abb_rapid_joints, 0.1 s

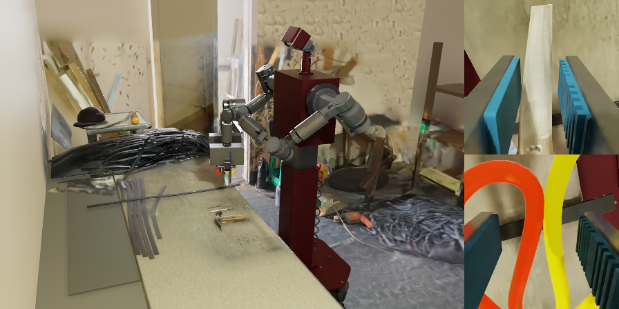R joints 155 -104 28 76 55 -114 1, 341 -93 91, 0 0 -100, -96 26 0, 40. L joints -137 -110 154 -71 -38 103 -147, 379 35 90, -2 -9 -100, 96 -26 0, 20. Camera 952 1677 842, -32 -88 -34, -94 34 0
T_ROB_R: MoveAbsJ [155.2,-104.2,27.8,75.5,55.1,-113.6,1.4], vmax, fine, tool0;
T_ROB_R: g_MoveTo 40.0;
T_ROB_L: MoveAbsJ [-136.7,-109.7,153.6,-71.1,-37.8,102.6,-147.0], vmax, fine, tool0;
T_ROB_L: g_MoveTo 19.9;

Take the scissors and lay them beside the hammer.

T_ROB_R: MoveAbsJ [156.3,-104.5,28.7,75.7,55.9,-114.7,1.3], vmax, fine, tool0;
T_ROB_R: g_MoveTo 37.6;
T_ROB_L: MoveAbsJ [-135.9,-110.3,152.5,-71.1,-36.4,103.4,-146.3], vmax, fine, tool0;
T_ROB_L: g_MoveTo 0.0;
